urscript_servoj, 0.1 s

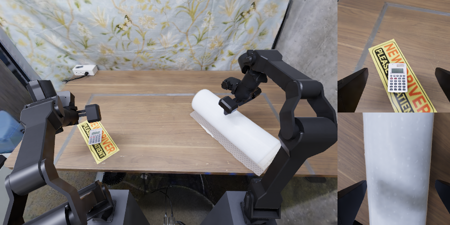R joints -1 101 91 -73 -5 -37, 353 -239 143, 13 9 -99, 59 -81 0, 86. L joints 31 61 50 -37 11 12, 278 376 170, 66 17 -73, 24 -97 0, 86. Camera -121 20 623, 68 2 -73, 2 -100 -1
servoj([-0.0111, 1.7635, 1.5941, -1.2734, -0.0943, -0.6385]) # right
rq_move(0) # right
servoj([0.5365, 1.0671, 0.8756, -0.6466, 0.1969, 0.2167]) # left
rq_move(0) # left

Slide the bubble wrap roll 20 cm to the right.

servoj([-0.0148, 1.7632, 1.6411, -1.3165, -0.1002, -0.6440]) # right
